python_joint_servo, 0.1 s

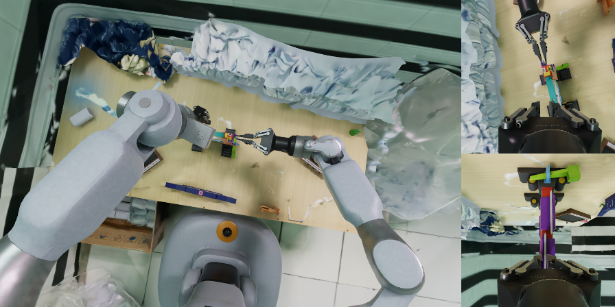R joints -159 -60 84 58 -84 -28 60, 582 11 176, 3 98 -21, -100 3 -1, 8. L joints 109 72 -62 -77 -64 5 59, 585 108 299, 16 -19 -97, -94 28 -21, 17. Camera 473 15 987, 6 2 -100, 15 -99 -1
right.servo_j([-2.784, -1.042, 1.465, 1.006, -1.468, -0.497, 1.049])
right.gripper.move(0.008)
left.servo_j([1.899, 1.259, -1.086, -1.348, -1.123, 0.095, 1.022])
left.gripper.move(0.017)

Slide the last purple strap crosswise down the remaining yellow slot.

right.servo_j([-2.790, -1.045, 1.467, 0.999, -1.466, -0.500, 1.049])
right.gripper.move(0.001)
